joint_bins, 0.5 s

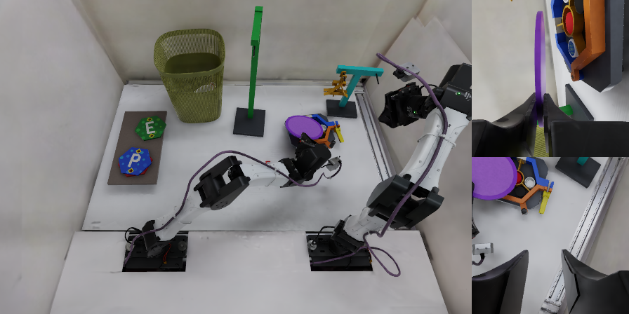R joints -34 87 104 -73 -37 -49, 322 -419 309, 70 24 -67, 41 -91 10, 39. L joints -68 142 109 12 -42 76, 371 -221 117, 88 -38 -29, -26 12 -96, 5. Camera -190 44 943, 50 -1 -87, -1 -100 0

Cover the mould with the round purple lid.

128 128 128 128 128 128 112 128 137 145 120 133 129 0
